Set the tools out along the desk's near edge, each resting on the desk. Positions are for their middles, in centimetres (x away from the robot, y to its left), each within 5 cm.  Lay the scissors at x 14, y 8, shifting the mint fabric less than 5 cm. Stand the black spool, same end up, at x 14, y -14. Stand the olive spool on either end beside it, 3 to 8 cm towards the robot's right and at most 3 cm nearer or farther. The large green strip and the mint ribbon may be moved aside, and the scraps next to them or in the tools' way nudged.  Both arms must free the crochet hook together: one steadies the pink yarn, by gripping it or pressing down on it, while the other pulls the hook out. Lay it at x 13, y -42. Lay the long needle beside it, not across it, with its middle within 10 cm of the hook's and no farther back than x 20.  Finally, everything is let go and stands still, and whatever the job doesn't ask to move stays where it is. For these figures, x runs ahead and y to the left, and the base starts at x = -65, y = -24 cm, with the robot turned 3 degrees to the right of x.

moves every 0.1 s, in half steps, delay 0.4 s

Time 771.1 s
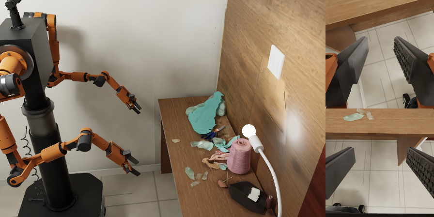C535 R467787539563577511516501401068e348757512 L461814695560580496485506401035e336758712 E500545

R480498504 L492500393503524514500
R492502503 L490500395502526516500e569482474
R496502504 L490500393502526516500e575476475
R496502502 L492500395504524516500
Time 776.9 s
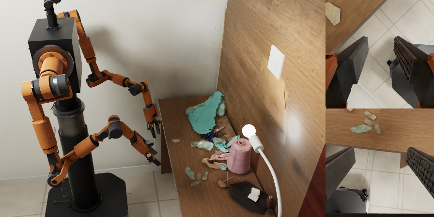C535 R494782549556582515525501403068e388757512 L490819641520597486442501419035e409746695 E500545

B520496503
B520496504
B519496504
B519496504
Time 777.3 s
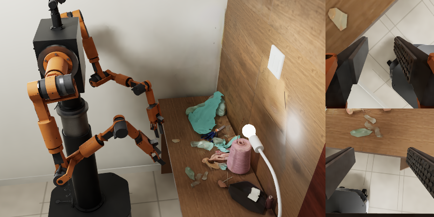C535 R499782550556582515525501403068e394757512 L495819642520597486442501418035e413746695 E500545

B519496504
B519496504
B520496504
B520496504
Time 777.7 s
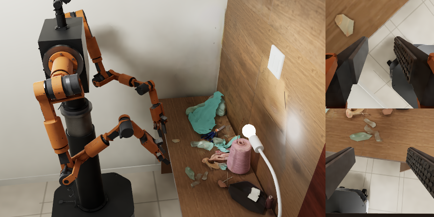C535 R505782551556582516526501403068e400757512 L499819643520597486443501418035e417746696 E500545

B520496504
B519496504
B519497504
B519497504
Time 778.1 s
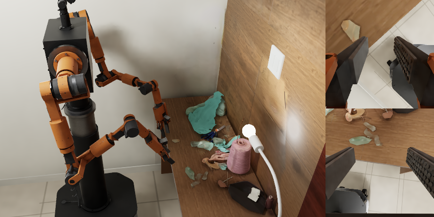C535 R510782552556582516527501404068e405757512 L504819644521597487444501417035e421746696 E500545

B519497504
B520496504
B520496504
B520496504
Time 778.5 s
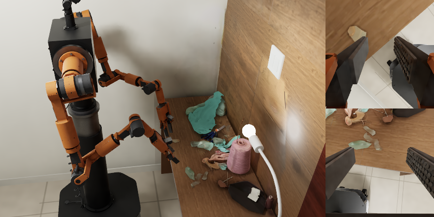C535 R516782553556582516528501404068e411757512 L509819645521597487444501417035e426746696 E500545

B519496504
B519496503
B519496503
B519496504
